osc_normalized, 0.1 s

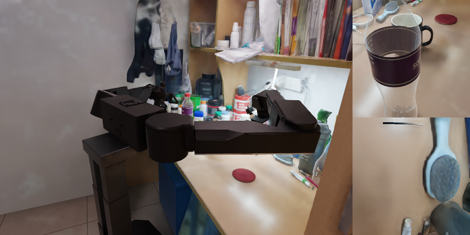R 642 -248 149, 29 -12 -95, 91 -26 31, 99. L 540 298 181, 15 -95 -27, -99 -16 0, 99. Base. Camera -239 -637 540, 62 71 -34, 75 -66 0

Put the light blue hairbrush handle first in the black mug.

[0.000, 0.000, 0.000, 0.000, 0.000, 0.000, -0.98, 0.000, 0.000, 0.000, 0.000, 0.000, 0.000, -0.99, 0.017, -0.009, 0.002]
